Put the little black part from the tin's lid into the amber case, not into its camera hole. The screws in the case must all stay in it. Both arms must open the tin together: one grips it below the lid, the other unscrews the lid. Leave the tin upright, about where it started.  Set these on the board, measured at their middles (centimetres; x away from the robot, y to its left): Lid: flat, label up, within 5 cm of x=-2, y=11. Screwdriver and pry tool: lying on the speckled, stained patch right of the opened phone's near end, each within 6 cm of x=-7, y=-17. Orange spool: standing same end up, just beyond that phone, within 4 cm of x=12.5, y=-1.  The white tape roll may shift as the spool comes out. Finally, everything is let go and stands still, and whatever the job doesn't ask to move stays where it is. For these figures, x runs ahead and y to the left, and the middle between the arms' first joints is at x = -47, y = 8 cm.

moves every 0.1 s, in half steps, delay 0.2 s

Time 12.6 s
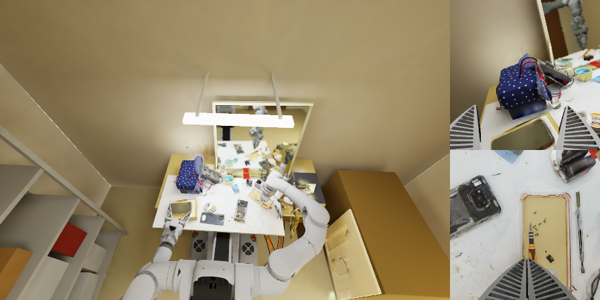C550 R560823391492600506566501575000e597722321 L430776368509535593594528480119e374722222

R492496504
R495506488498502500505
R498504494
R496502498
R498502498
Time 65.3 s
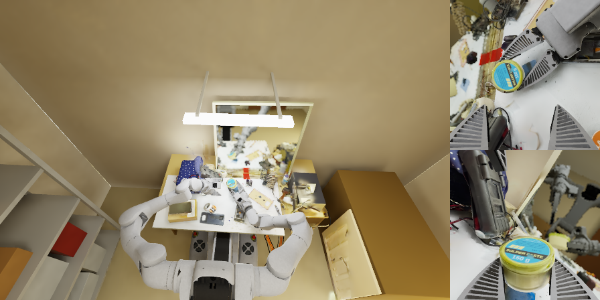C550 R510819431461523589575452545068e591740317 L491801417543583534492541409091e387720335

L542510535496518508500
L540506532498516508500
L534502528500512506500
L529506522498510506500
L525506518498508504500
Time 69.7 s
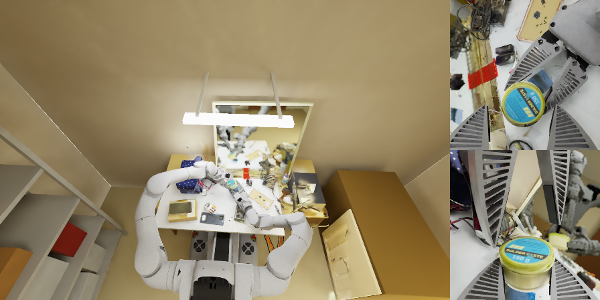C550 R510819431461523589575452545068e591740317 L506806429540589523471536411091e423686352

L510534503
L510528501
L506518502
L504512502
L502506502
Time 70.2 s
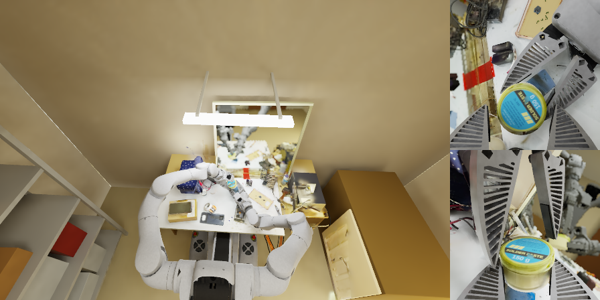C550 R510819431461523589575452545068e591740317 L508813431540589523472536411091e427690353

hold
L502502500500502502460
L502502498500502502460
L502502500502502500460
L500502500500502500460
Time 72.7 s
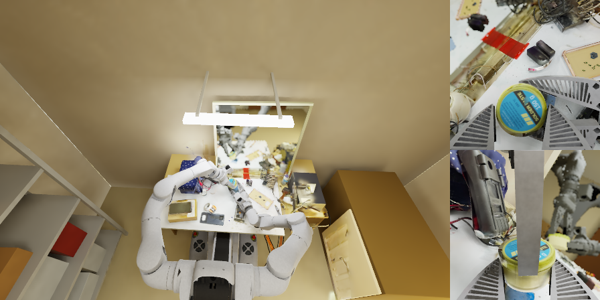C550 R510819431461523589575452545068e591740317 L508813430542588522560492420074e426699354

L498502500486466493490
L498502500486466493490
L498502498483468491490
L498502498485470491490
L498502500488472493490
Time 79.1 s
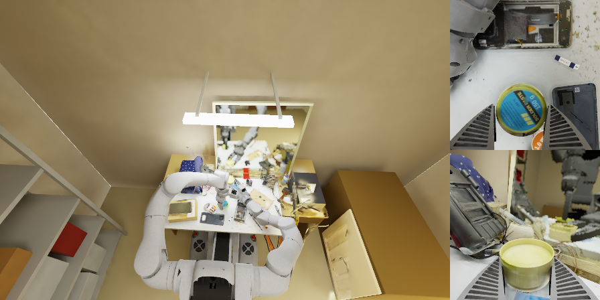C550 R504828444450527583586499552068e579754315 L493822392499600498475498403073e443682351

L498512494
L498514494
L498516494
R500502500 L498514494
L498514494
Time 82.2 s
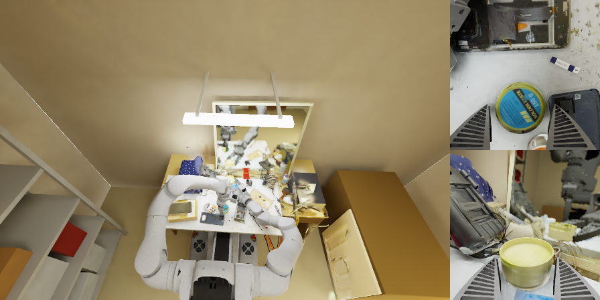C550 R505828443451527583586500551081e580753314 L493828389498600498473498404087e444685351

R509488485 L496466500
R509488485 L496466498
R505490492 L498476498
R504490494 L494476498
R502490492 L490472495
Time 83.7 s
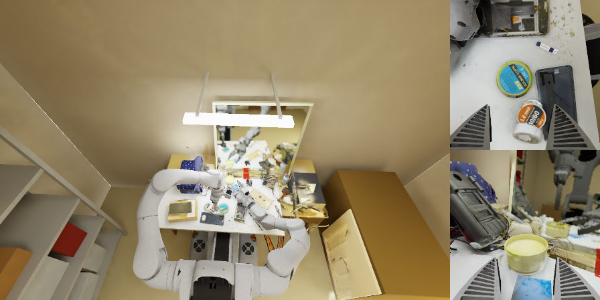C550 R509826435451527583586500551081e589749311 L483811388499600498474498404087e432671348

R502492492 L484480495
R502492494502500500489 L482484495500498496500
R502490494502500500489 L480486495500498494500
R502490494502498500495 L476486497500496494500
R502490494 L476486497500496494500
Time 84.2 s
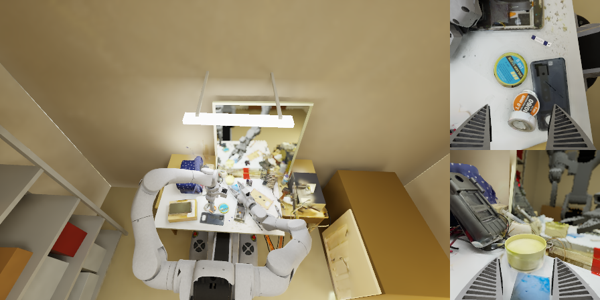C550 R510825433451527583586500551069e590748310 L477807386502600497475498403087e424668346

R500492492 L476486497500498494500
R500492492 L476486499500498494500
R502492492 L478484499500498494500
R502492494 L484486499
R500492496502500500495 L484488499500498494500
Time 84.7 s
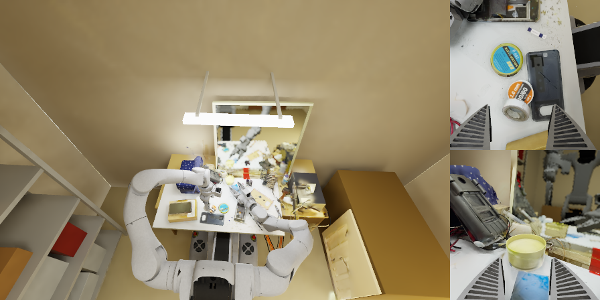C550 R511824432450527583586500551069e592747310 L470805385506600496477498403087e415666344

R498492498502500500495 L480488497500498494500
R498494498 L476486497500498494500
R500494496 L476486497500498492500
R500494496 L476486497500498492500
R500494498 L478486497500498494500
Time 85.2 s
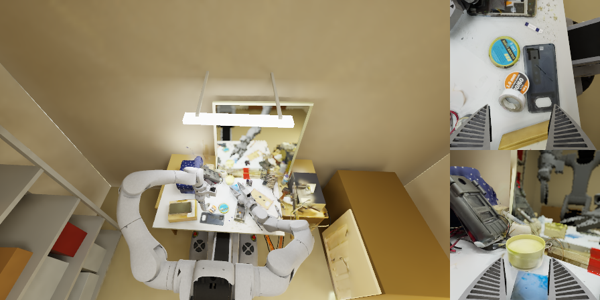C550 R512823431451526583586500551064e593746309 L463803384511599495479498402087e406664340

R500494498 L478486497500498494500
R500496498 L484488497502498494500
L484488499502498494500
R498496498 L484488499500498494500
L484488499
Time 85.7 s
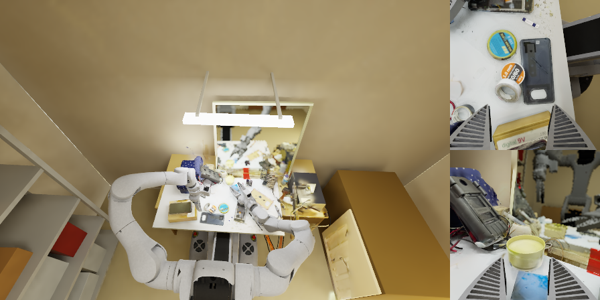C550 R512823431451526583586499551064e593746309 L458801383515599495481498402087e398664336

L486488499500498496500
L486488499
L488490499502500494500
L490490499
L492490498500498496500
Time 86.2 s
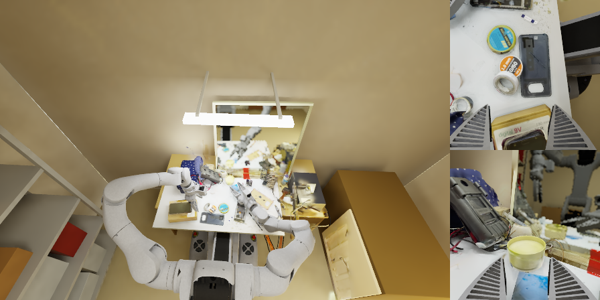C550 R512823431450526583586499551064e593746309 L453799382517598495482498402087e394664333

L494490500
L494492500
L494492500500500496500
L496494500
L496494502
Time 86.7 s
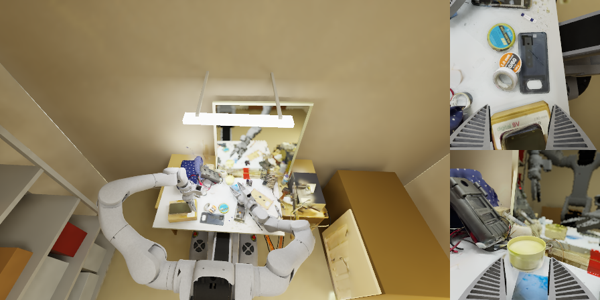C550 R512823431450526583586499551064e593746309 L450798382520598494483497401087e390664331

L496494502
L494492502502498498500
L494492500
L496492500502500496500
L496494500
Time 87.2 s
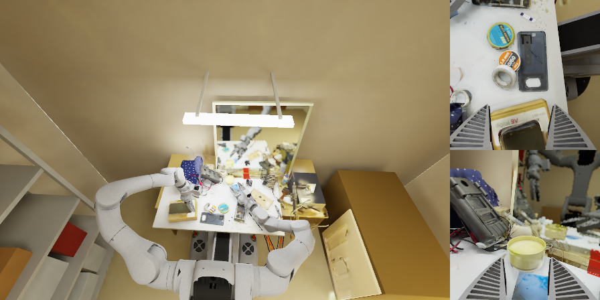C550 R512823431450526583586499551064e593746309 L448798382521598495484498401087e388665329

L496494500
L496492500500500498500
L496492500
L498494502
L502496502
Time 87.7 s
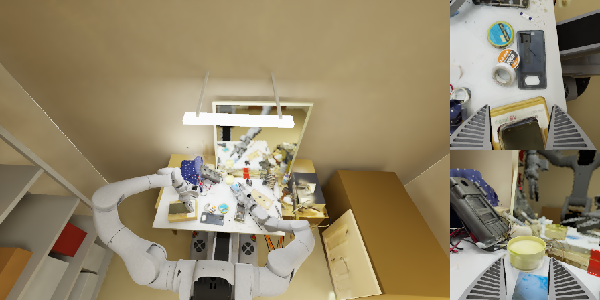C550 R512823431450526583586499551064e593746309 L447797381522597494484498401087e386665327

L504496502
L504496502
L502498502
hold
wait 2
R478502473498490498500e508490498
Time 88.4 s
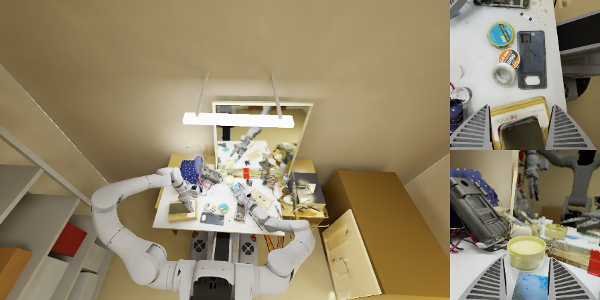C550 R512823431450526583586499551064e595744308 L447797381522597495484498401087e386665327

R430504402496468494500e527472490
R387504321491444491500e545454481
R382494273491434491500e552444471
R408480281494442494500e546446469
R449480351496462498500e531462476
R482486443498486500500e513482489
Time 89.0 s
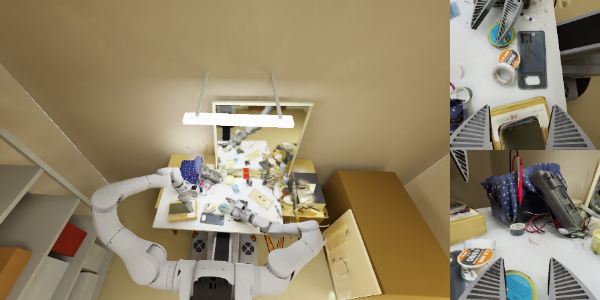C550 R486822382420534549552499586064e602737305 L447797381522597495484498401087e386665327

R500498492
hold
R502504500
R502504500
R502504500
hold
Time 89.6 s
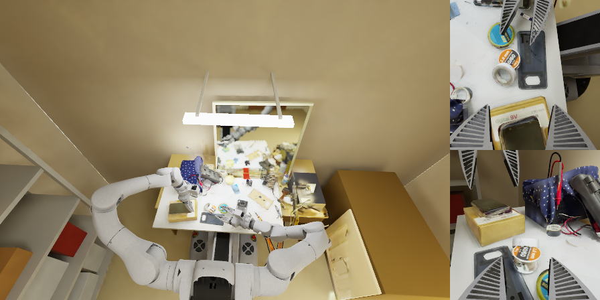C550 R485821377418534546549500587064e604733303 L447797381522597495484498401087e386665327

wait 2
R496504502
R492506504
R485510509
R481514513
R483514511
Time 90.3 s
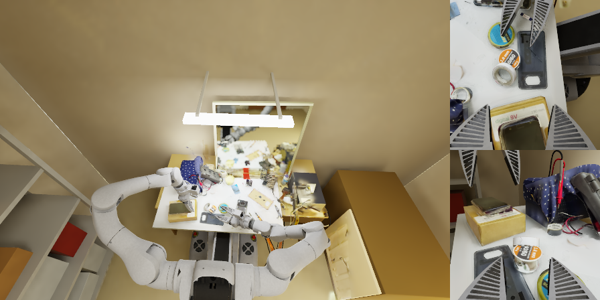C550 R484821378418534546548499587064e603734304 L447797381522597495484498401087e386665327

R483514511
R479516513
R485512509
R486512505
R487512509
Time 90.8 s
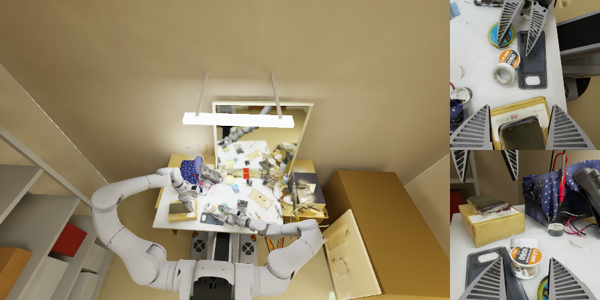C550 R479824381418534545548499588064e600737307 L447797381522597495484498401087e386665327

R487512509
R487512509
R489510509
R492508506
R496506504
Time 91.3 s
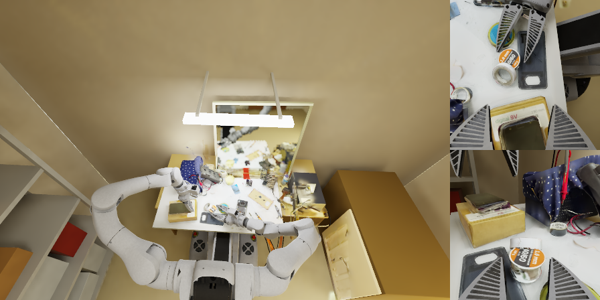C550 R476827382418534546548499588064e598739309 L447797381522597495484498401087e386665327

R496504504
R498502504
hold
R500502502500502498494
R500502502500502498494
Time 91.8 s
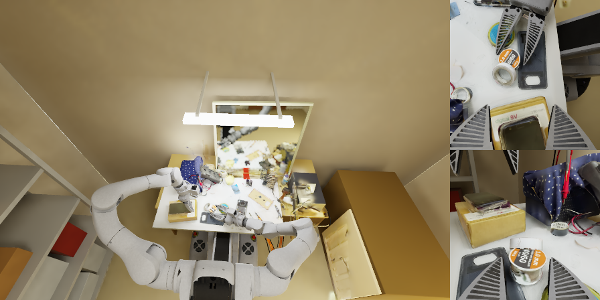C550 R475827383418534545548499588064e597740310 L447797381522597495484498401087e386665327

R498498500500500500488
R500498502500500500488
R500498502500500500488
R500498502500500500488
R500500502500500500494
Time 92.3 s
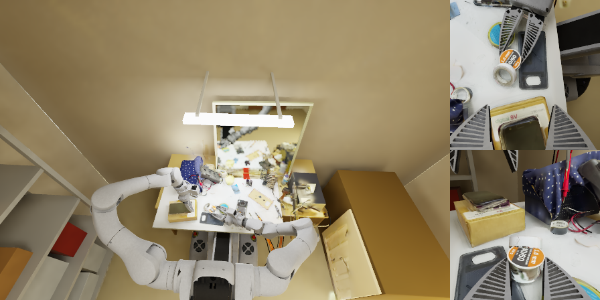C550 R475828383418535546549499587047e597740310 L447797381522597495484498401087e386665327

R500500502500500500494
R502498500500500500494
R502496500500500500504
R502492498
R504490494
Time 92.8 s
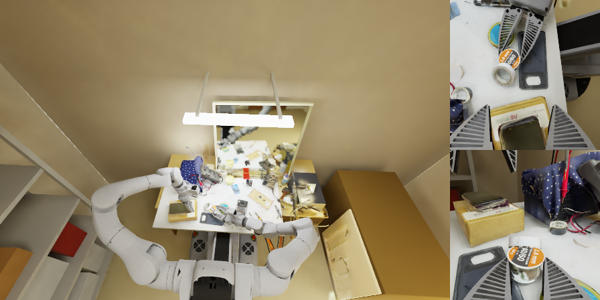C550 R475827383418535546549499587047e597740309 L447797381522597495484498401087e386665327

R509490491
R513488491
R515488487
R517488487
R513492487
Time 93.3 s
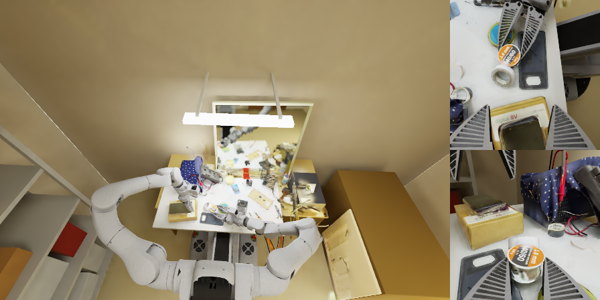C550 R478824382419535546549500587047e599737308 L447797381522597495484498401087e386665327

R509494489
R507496490
R505498490
R505498490
R503498490
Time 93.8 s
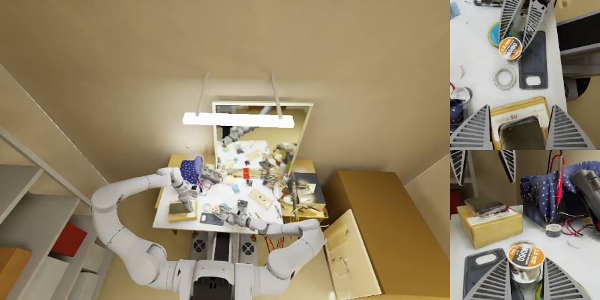C550 R481822381419535547550500587047e602735306 L447797381522597495484498401087e386665327

R501496490
R503496490
R505498490
R505498490
R503496490
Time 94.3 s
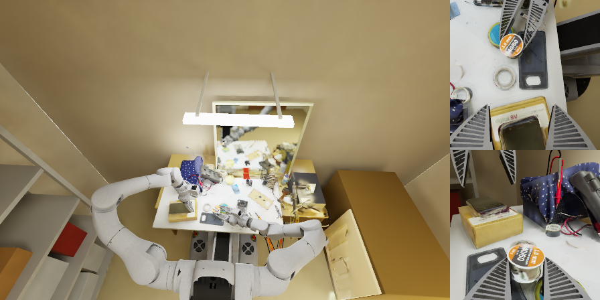C550 R483822380419535547550500587047e603734305 L447797381522597495484498401087e386665327

R503496490
R503496490
R503496490
R502498492
R498500492
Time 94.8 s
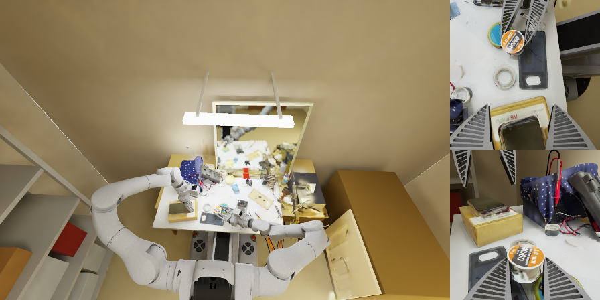C550 R484821379419535547550500587047e604733304 L447797381522597495484498401087e386665327

R498500492
R498500494
R498500494
R498498496
R498498496
hold
